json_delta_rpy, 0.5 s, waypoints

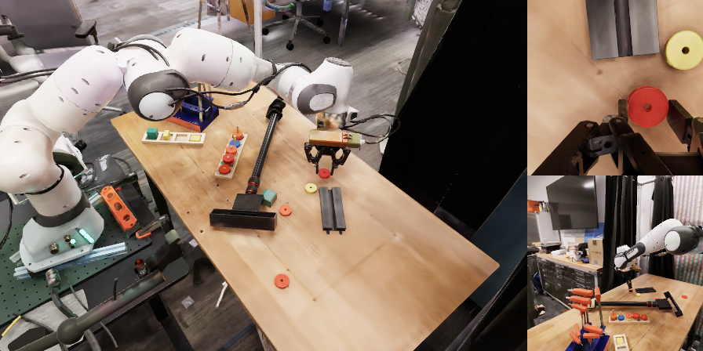R 694 -263 32, -13 -17 -98, -74 67 -2, 36. Camera 82 -814 862, 39 56 -73, 82 -57 0

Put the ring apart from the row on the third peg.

{"arm": {"position": {"x": -39.3, "y": 47.1, "z": 78.3}, "rotation": {"roll": 1.9, "pitch": -3.0, "yaw": -5.5}, "grip": 0.00}}
